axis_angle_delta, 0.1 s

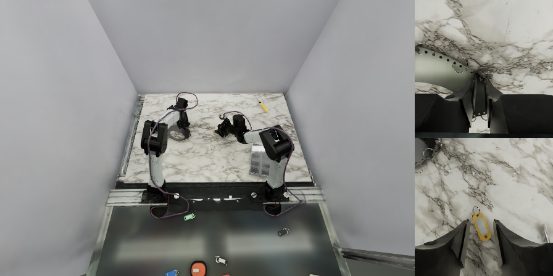R 420 -31 43, 55 73 -41, 79 -61 -1, 35. L 448 190 25, 40 -4 -92, 20 -97 13, 10. Camera -169 50 952, 50 -1 -87, -1 -100 0

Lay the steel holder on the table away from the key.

right position: 0.2 0.1 0.4; rotation: 0.22 -0.98 0.01 0.7; gripper: 3.6
left position: 0.0 0.0 0.0; rotation: -0.89 -0.29 -0.35 0.1; gripper: 1.1
